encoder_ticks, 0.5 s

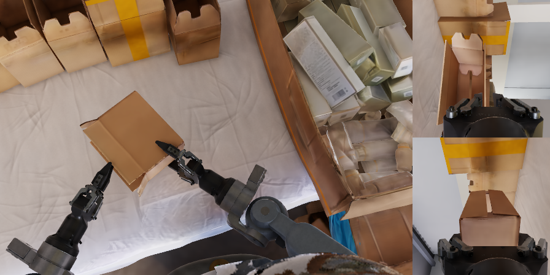R joints -68 71 -10 91 100 -7 -17, 410 104 163, 68 73 -1, -5 3 -100, 85. L joints 97 -27 -12 -106 -127 3 39, 369 214 215, 82 -58 -6, 5 -4 100, 20. Camera 103 46 1071, 33 -6 -94, -17 -99 0
1279,2852,1935,3085,3187,1969,1854,85,3155,1738,1909,840,598,2081,2492,20

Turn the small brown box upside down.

1318,2807,1872,3087,2870,2147,1856,70,3208,1760,1869,877,624,2145,2557,12
